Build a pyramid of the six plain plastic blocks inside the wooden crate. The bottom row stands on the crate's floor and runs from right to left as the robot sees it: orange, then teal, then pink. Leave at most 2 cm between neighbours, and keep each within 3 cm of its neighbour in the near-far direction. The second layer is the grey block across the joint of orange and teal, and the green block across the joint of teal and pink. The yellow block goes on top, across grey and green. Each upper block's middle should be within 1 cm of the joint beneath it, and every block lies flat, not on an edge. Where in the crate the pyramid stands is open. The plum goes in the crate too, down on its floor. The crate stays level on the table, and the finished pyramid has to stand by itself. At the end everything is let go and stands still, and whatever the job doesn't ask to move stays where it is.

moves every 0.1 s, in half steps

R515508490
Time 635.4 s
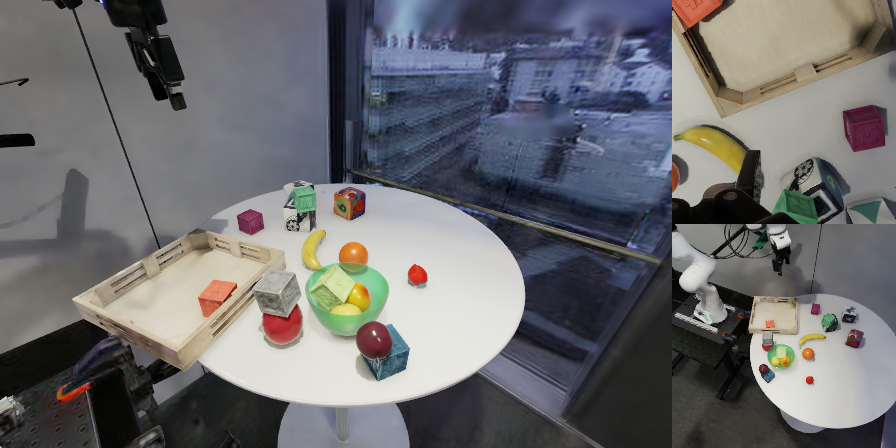C529 R430515385502599515430491571088e368444270

R529514481
R563530457500496500500
R592544438499492498500
R625558417497484497500
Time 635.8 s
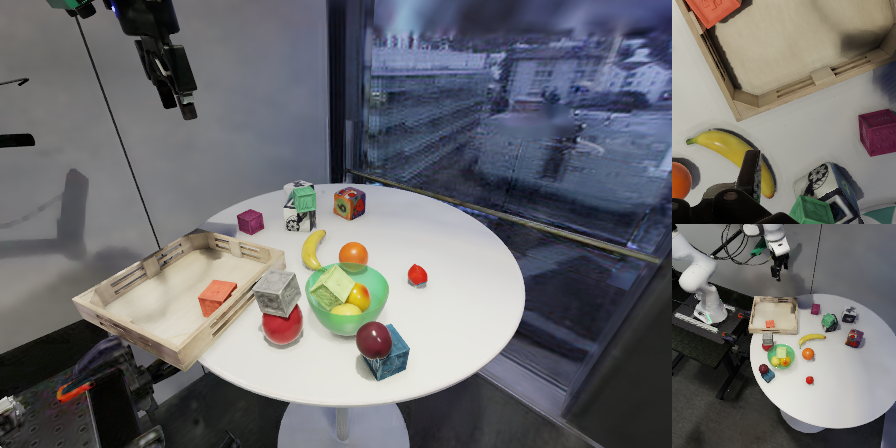C529 R437520379500599515429490570088e369443270

R641568404495476493500
R649572401493468494500
R649574401493464492500
R649574401491458493500
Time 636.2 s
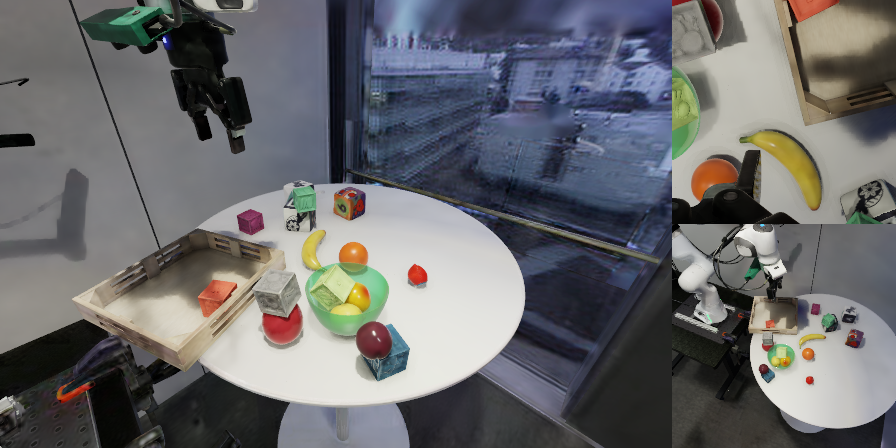C529 R459530364500599512420493559088e374443272

R649572401489456493500
R649572403489454493500
R654570404489452493500
R655566407490452495500
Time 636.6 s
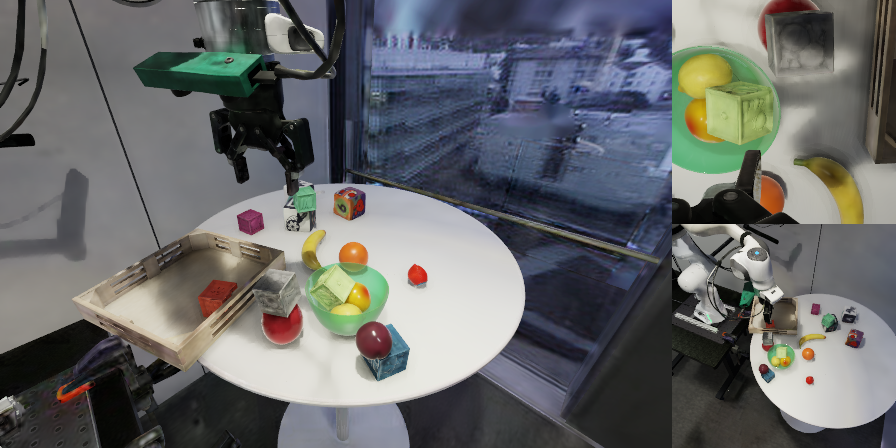C529 R479542348500600508408497540088e384442277

R658566409488454496500
R660570410488456496500
R662576409488458496500
R652598415489462498500
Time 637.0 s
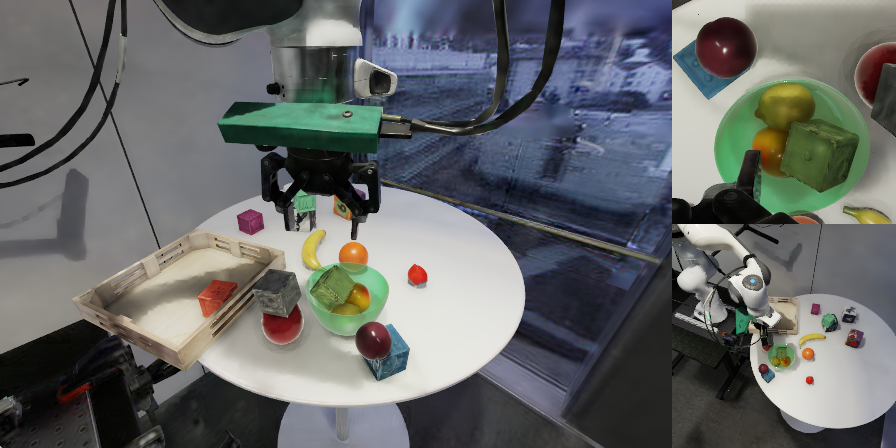C529 R499553333500600503402499520088e397443286

R642616423491466499500
R605618454496478500500
R574612476497486499500
R546588498499492498500
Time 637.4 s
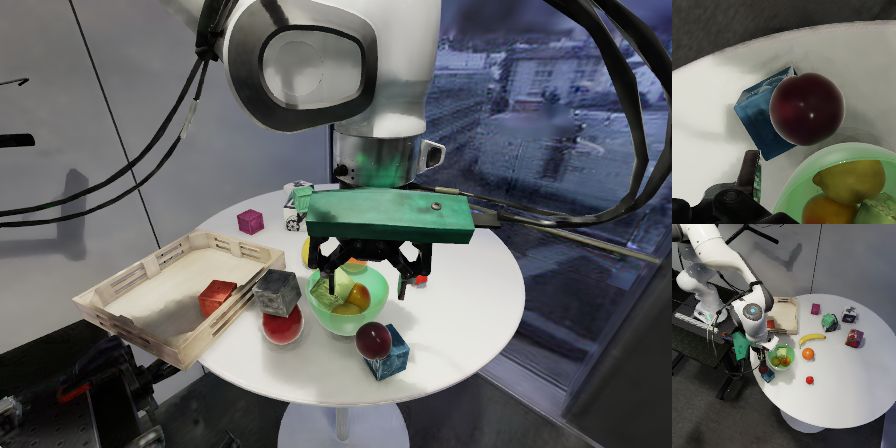C529 R512571324499600499400499509088e411448295

R530564506
R522532509
R521510509
R518496508
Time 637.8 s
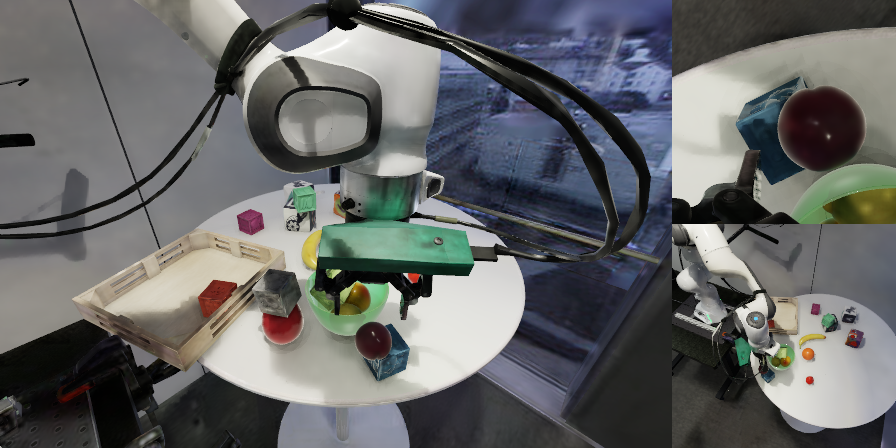C529 R513578324499600497400499508088e416450298

R516492509
R515492507
R514494508
R512496504
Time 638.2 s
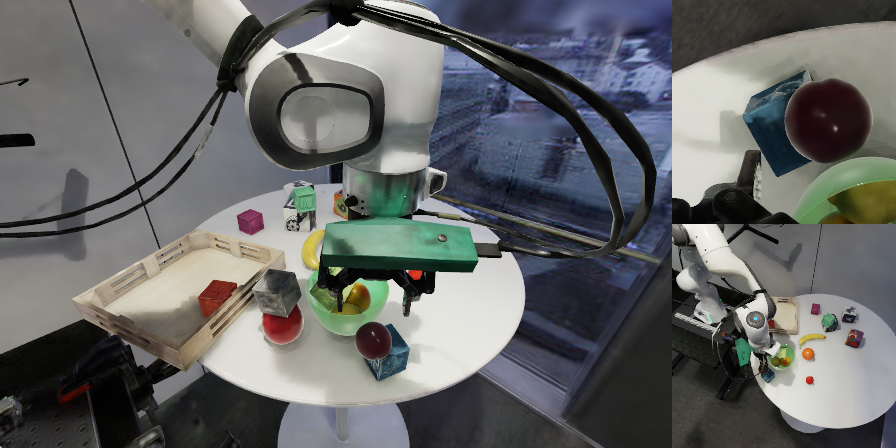C529 R515577324500600499400500507088e416450298

R507498502
R504500500
hold
hold
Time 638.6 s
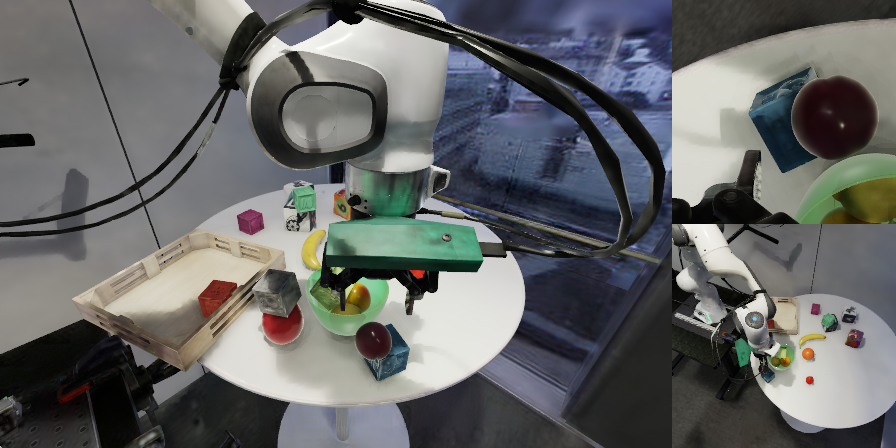C529 R515577325500600500400500507088e417451298

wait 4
R502516493
R501530487
R501550485
R500566487
R495564493
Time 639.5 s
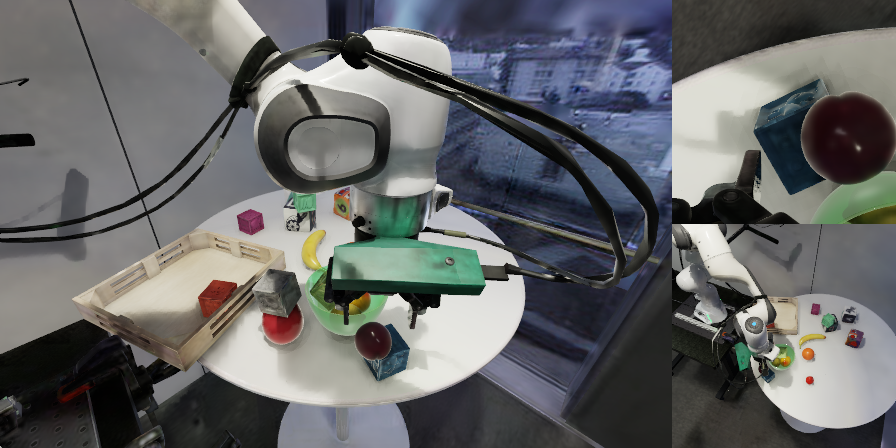C529 R517583323500600500400500508088e420453300

R492558496
R491542499
R491530499
R492516496500500500460
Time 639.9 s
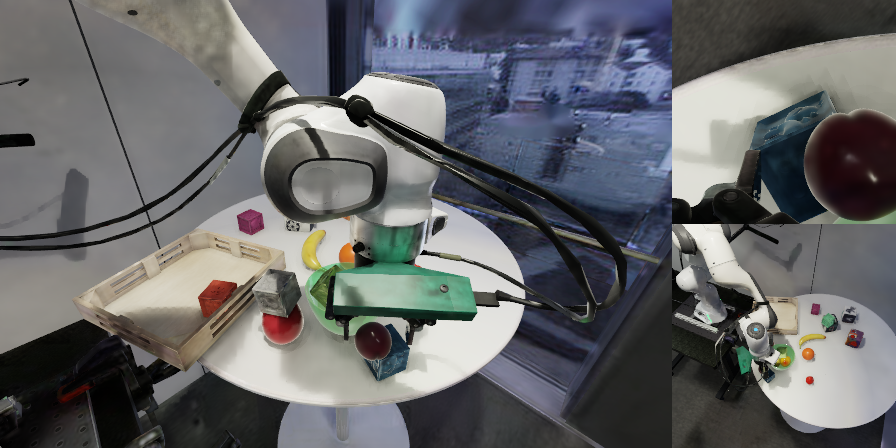C529 R517590323500600499400500508086e423455302

R492508496502500499460
R492502496502500499460
R491500499502500499460
R490498497500500500460
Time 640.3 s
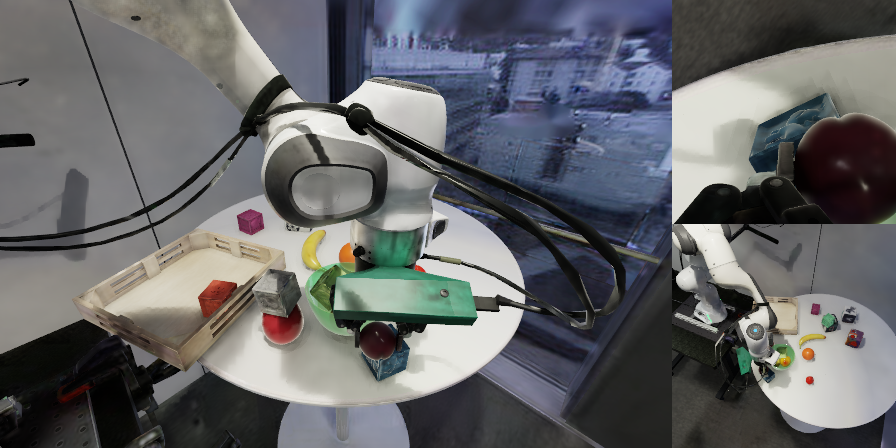C529 R517591323500600500400500508056e424456302

R491498499500500500460
R490490497500500500460
R491482499500500500460
R491482499500500500460
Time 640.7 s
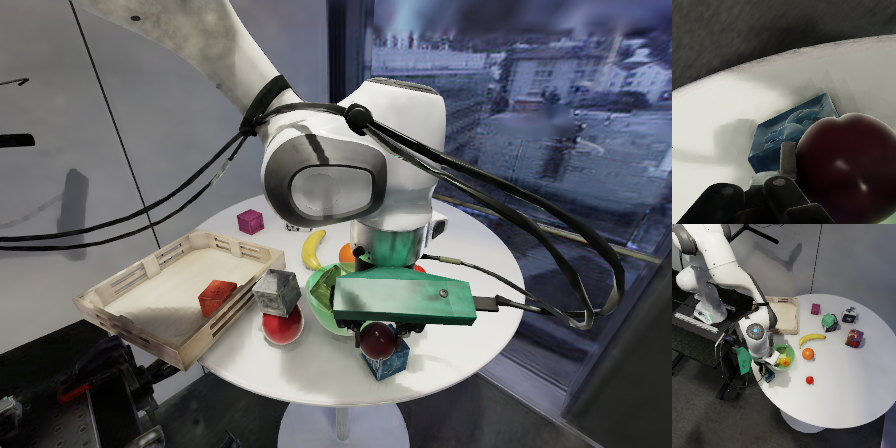C529 R517591323500600500400500508055e424456302

R491482499
R490484497
R489486498
R488490496
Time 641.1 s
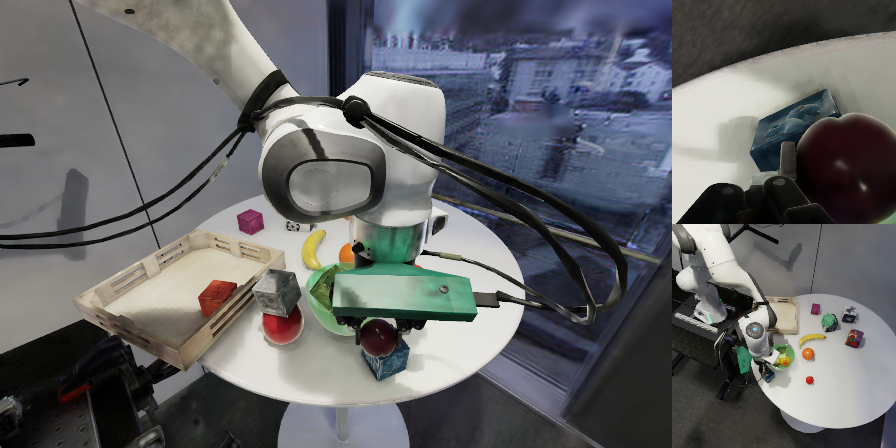C529 R517589323501600500400501508055e423455302

R490492497
R492496496
R497498497
hold
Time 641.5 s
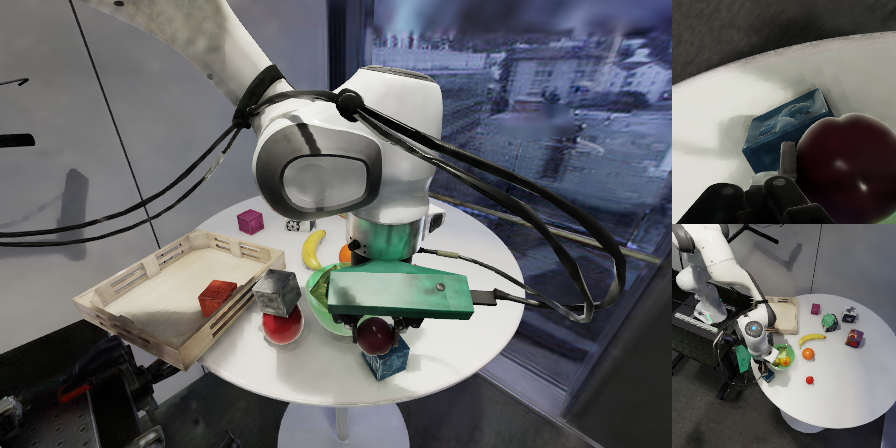C529 R516588323500600501400500508055e422454301

hold
hold
hold
hold
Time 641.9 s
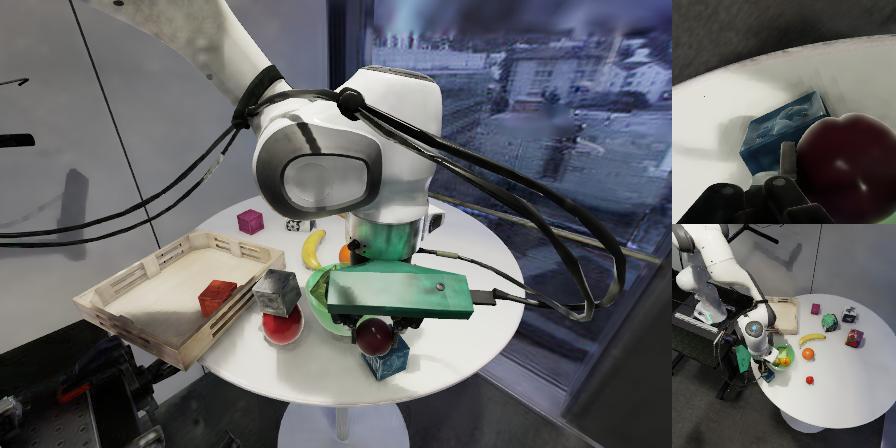C529 R515588323500600500400500507055e422454301

hold
R500486504
R496472506
R489438515
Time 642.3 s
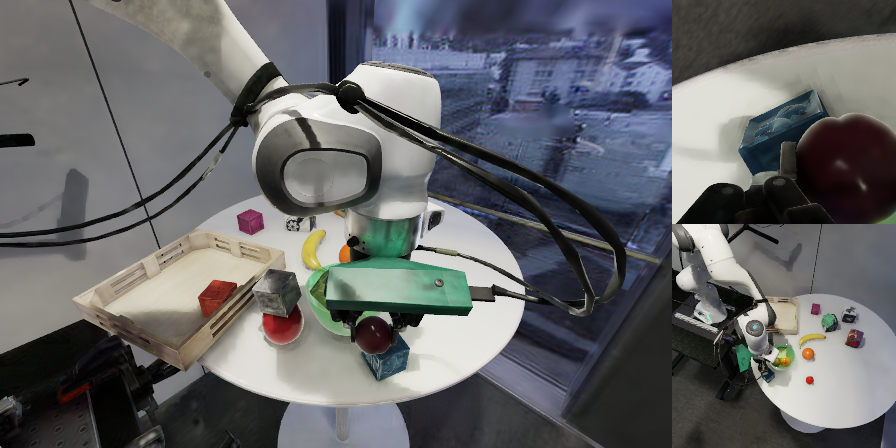C529 R515587323500600499400500508055e420453301

R482408520
R460378541502504499490
R440360557502510499490
R407380582502516499490
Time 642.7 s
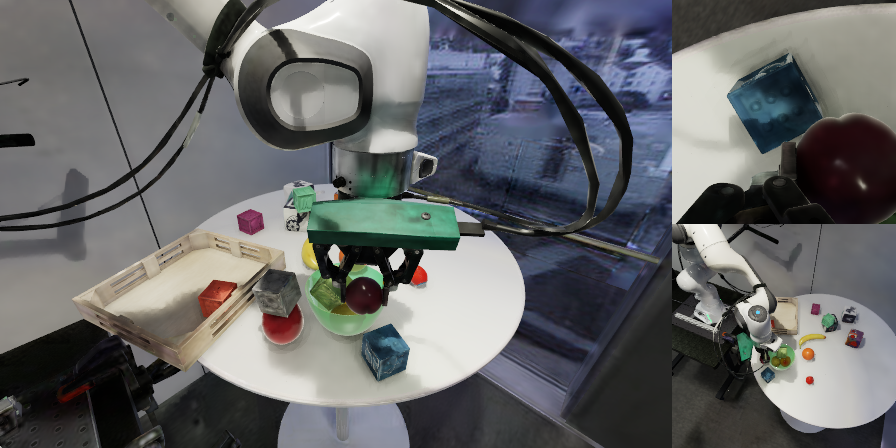C529 R510570329500600499401500511055e411448296

R382408600502522499490
R362458612502526499490
R355496614502530499490
R354522612502532499490
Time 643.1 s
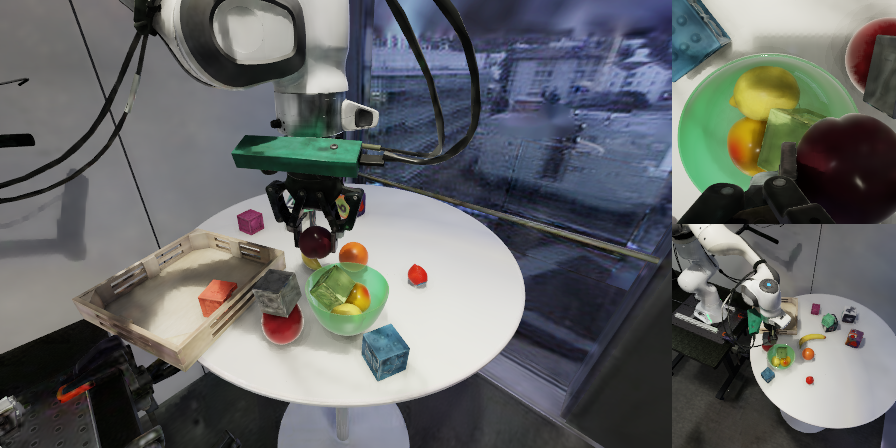C529 R491562347499600499403499524055e400444292

R361534612501534497490
R369538613503534497490
R373538616502536495490
R377546615504534494490
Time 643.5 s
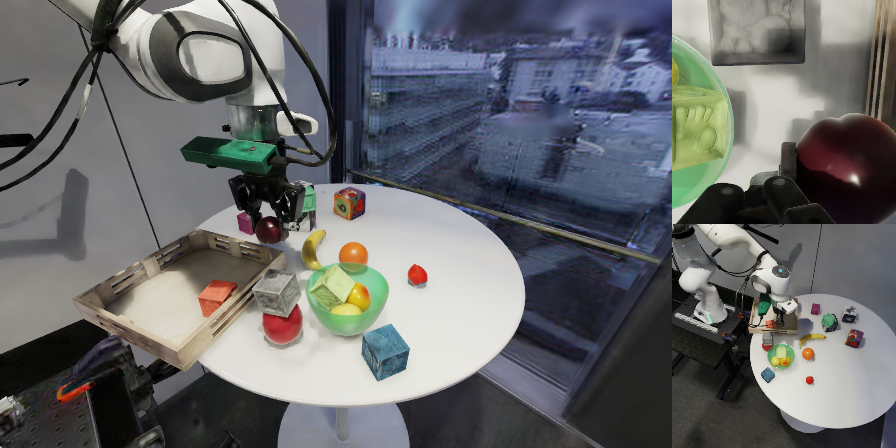C529 R469567365498600498409499541055e395443293

R378554614504532494490
R395586601505528496490
R409616592503526497490
R444632566504518499490
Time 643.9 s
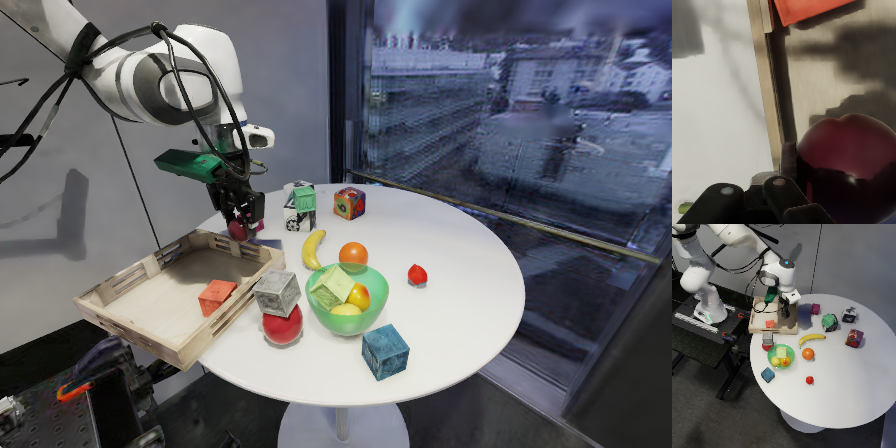C529 R451577379500600499416500554055e395445299

R470638545502510499490
R495620527
R506600517
R510576515
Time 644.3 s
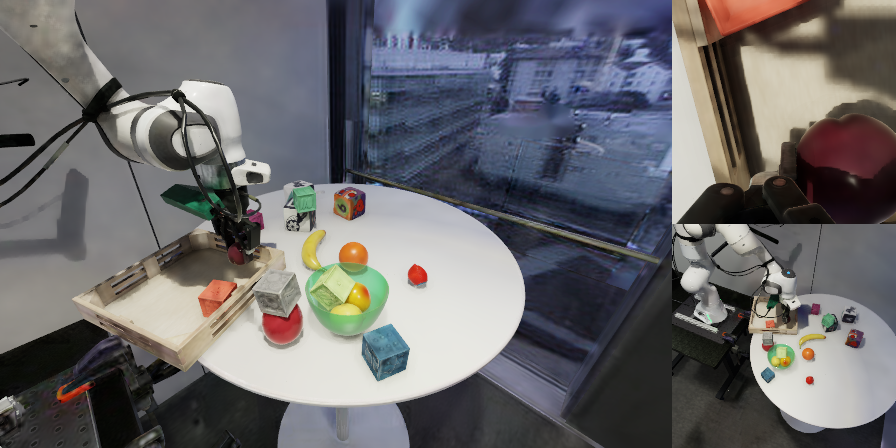C529 R447594382499600498417501556055e401449310

R510558515
R511542517
R511534517
R511526517
